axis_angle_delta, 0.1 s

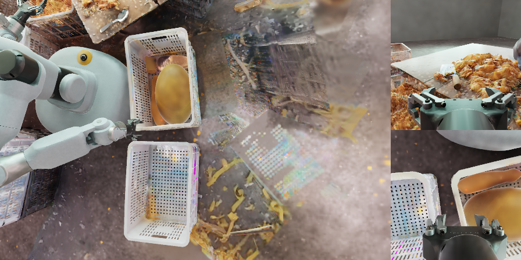R -113 -484 360, 9 -11 -99, 99 12 7, 61. L 416 201 438, 95 -15 -28, -15 -99 0, 102. Camera -41 -905 1438, -1 14 -99, 26 -96 -14

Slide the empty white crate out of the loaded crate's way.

right position: -4.6 -0.6 -0.9; rotation: -0.39 0.57 0.72 5.2; gripper: 6.1
